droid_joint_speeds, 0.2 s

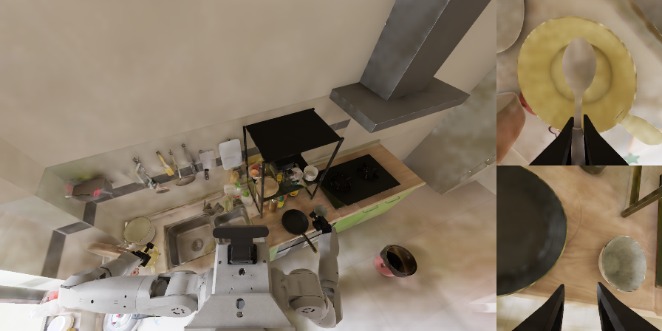R joints 14 -25 -18 87 25 -15 44, 492 -520 139, 65 8 -76, 52 -78 36, 32. L joints -23 89 -40 -83 60 15 3, 252 728 105, 20 19 -96, -40 -88 -25, 9. Camera -57 -39 1540, 62 1 -79, -1 -100 -3

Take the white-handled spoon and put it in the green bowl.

[0.14, 0.06, -0.02, 0.14, -0.03, 0.24, -0.08, 0.64, -0.06, 0.31, -0.08, -0.30, 0.32, -0.09, -0.13, 1.00]
